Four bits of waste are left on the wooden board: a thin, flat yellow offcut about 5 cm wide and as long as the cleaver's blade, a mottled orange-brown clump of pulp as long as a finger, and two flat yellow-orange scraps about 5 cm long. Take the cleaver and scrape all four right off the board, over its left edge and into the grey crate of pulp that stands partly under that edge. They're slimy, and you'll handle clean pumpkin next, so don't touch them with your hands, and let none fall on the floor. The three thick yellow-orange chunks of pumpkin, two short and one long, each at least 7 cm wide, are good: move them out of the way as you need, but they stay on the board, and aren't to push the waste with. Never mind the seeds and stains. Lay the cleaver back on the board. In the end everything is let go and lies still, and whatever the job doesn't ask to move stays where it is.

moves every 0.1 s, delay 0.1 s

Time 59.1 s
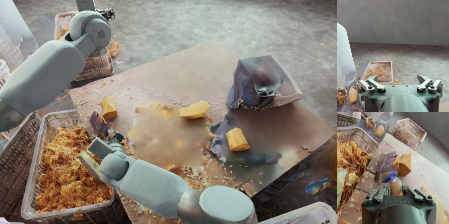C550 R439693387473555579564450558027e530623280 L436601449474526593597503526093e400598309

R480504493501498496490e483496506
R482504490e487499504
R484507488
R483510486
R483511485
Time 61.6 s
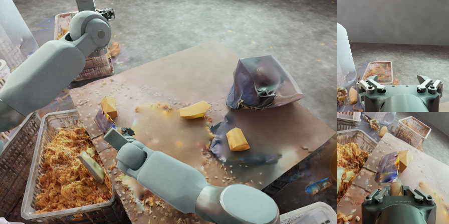C550 R449690388465559573567462563027e539619279 L436601449474526593597503526093e400598309

R490506510499496501490
R479511518498493501490
R487508515499496500490
R486508514500496499490
R478512515500494500490
R482509511500496500490
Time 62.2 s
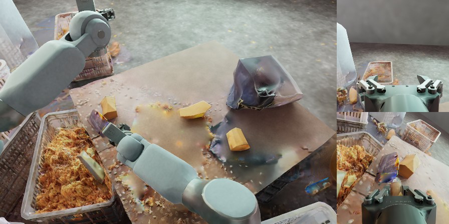C550 R438694395456559567560464571027e531619281 L436601449474526593597503526093e400598309

R488509499
R488509491
R479510484
R475510481
R476508482e493513496
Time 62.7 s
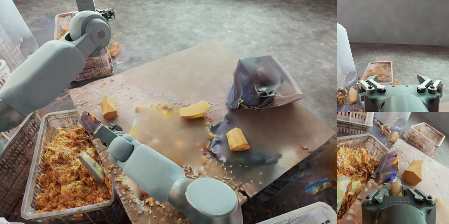C550 R432696393457559568560463571027e524623281 L436601449474526593597503526093e400598309

R475506482e494525491
R472507479498498501490
R471508474497498504490e495535485
R478509478496498504490
R491502492
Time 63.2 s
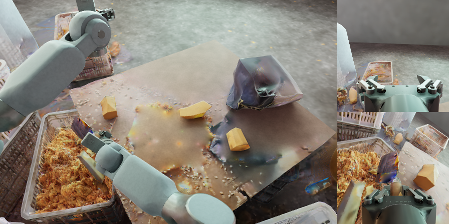C550 R422698386455559566559464572027e522633278 L436601449474526593597503526093e400598309

hold
hold
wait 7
R506486501499501500490
R511471502498502501490
R522472504499503502490
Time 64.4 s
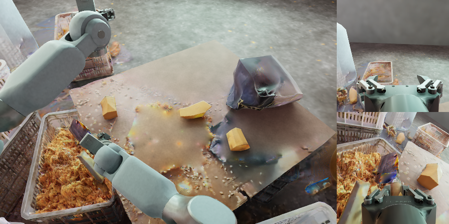C550 R425695385456561565560466572027e525633277 L436601449474526593597503526093e400598309

R531485504500504503490e527487499
R536498501499505502490e527489498
R537500502499504500490
R531498501499503501490
R528499501499503502490
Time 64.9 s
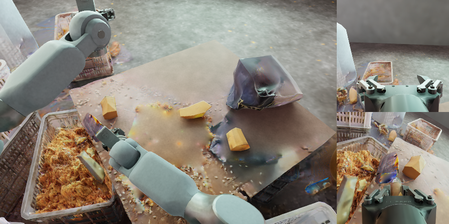C550 R443692387458561567567471568027e537628276 L436601449474526593597503526093e400598309

R521499500500503502490
R515500499e512490499
R512501499499501501490e510487501
R513499501
R512497502501502500490
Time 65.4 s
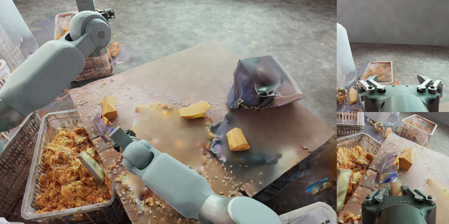C550 R450692387459561568570473566027e543626274 L436601449474526593597503526093e400598309

R508498500
R506499500e505493501
R506500500499501501490e504491502
R508498502
R507497502
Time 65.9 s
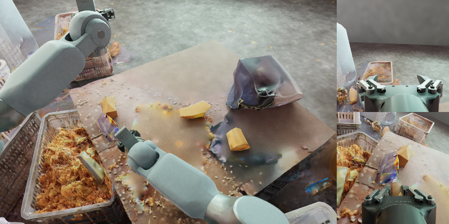C550 R454693386460561568572474565027e545624274 L436601449474526593597503526093e400598309

R503498501
hold
R499498500
R499498500
R499498500
hold
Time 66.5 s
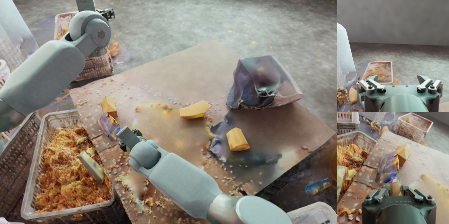C550 R455692386460561568572474565027e546624273 L436601449474526593597503526093e400598309

hold
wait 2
R508505493498503504490
R515511486495506509490
R521518481493509512490
R520519479492510513490
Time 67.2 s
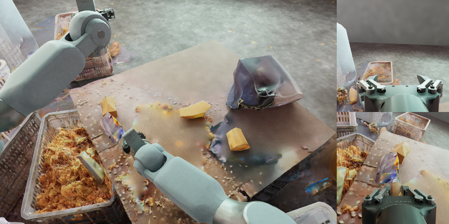C550 R460695383459560568578485560027e551627269 L436601449474526593597503526093e400598309

R515517481492509513490e516513482
R512515483493509513490e513511484
R509513487494508512490
R507514487493507511490
R505511489494507511490
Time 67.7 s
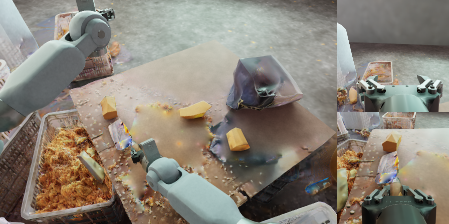C550 R467702375456560567587509548027e557633261 L436601449474526593597503526093e400598309

R504509491494507510490
R501507494496505506490
R500506495497504506490
R499506495496504508490
R500507495497503505490
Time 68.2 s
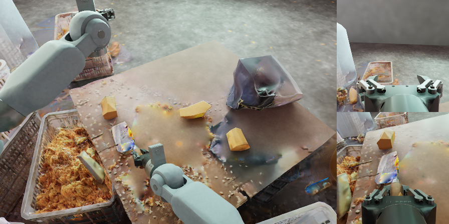C550 R468705373454558567589524539027e558637257 L436601449474526593597503526093e400598309

R501507498498503503490
R501508498498502503490
R500509498498502503490
R500509497498502503490
R499507498
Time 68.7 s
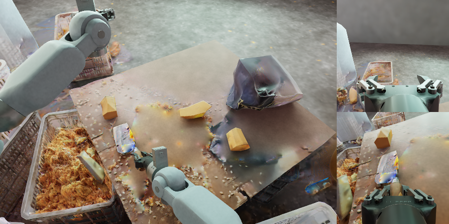C550 R468708372454558567589529536027e558639256 L436601449474526593597503526093e400598309

R500505498
R500503499
R499503499
R499503499
R499503498
R499502498
hold
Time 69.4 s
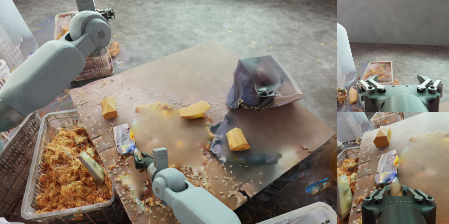C550 R468709372454558567589530535026e558640255 L436601449474526593597503526093e400598309

hold
hold
R500501500500500500530
R500500500500500500530
R500500500500500500526
R500501499500500499510
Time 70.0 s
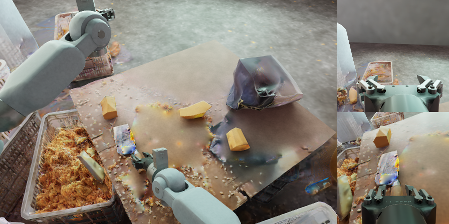C550 R468709372454558567589531535053e558640255 L436601449474526593597503526093e400598309

hold
hold
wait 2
R502486497
R504471495
R507455494
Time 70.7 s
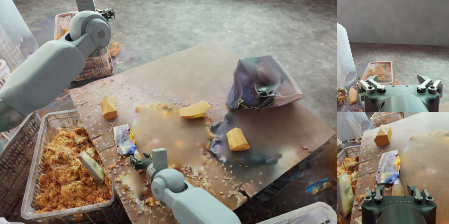C550 R469705370454559567589530535055e560638254 L436601449474526593597503526093e400598309

R509448492
R510446488
R511446486
R510452486
R510456487e520475493
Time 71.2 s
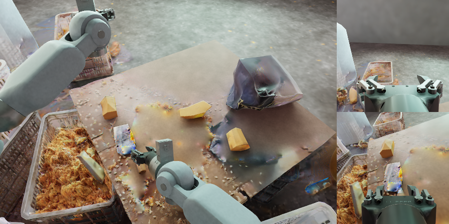C550 R474682364454559567589530534055e569631251 L436601449474526593597503526093e400598309

R506473493e512481497
R504488499
hold
hold
hold
